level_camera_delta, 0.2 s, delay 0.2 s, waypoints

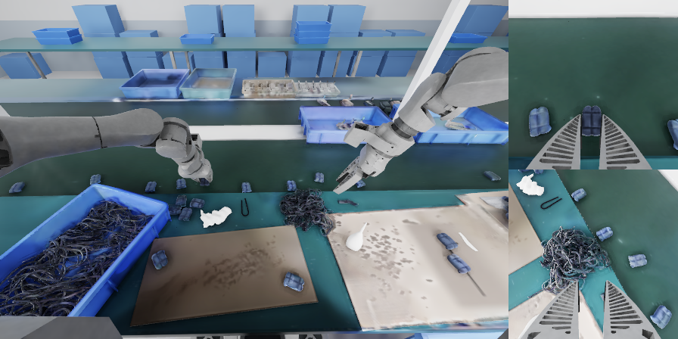R 281 484 468, -31 94 15, 44 0 90, 44. L -197 572 582, 0 89 46, 100 0 1, 32. Base. Camera 596, 0 67 75, 100 0 0

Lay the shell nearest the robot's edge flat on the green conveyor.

R500499501500500500502 L499514495500500500495 B500500500
